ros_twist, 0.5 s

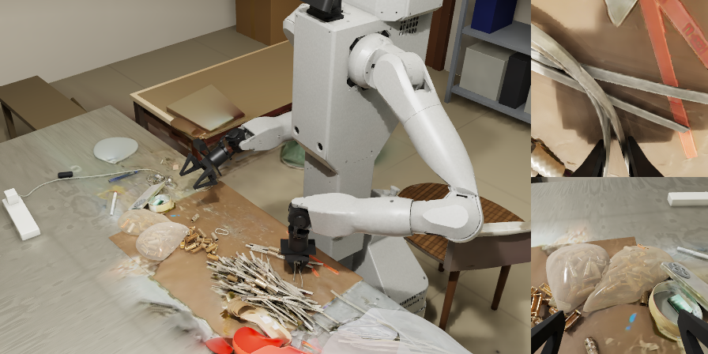R 443 -232 135, 92 3 -38, 2 -100 -3, 89. L 324 212 16, 0 1 -100, -83 56 0, 18. Camera 1184 1325 1312, -46 -69 -56, -83 56 0

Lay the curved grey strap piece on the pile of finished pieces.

right_twist: {linear: {x: 0.000, y: 0.000, z: 0.000}, angular: {x: 0.00, y: 0.00, z: 0.00}}
right_gripper: {position: 0.089}
left_twist: {linear: {x: 0.022, y: 0.008, z: 0.151}, angular: {x: 0.00, y: 0.00, z: 0.00}}
left_gripper: {position: 0.000}
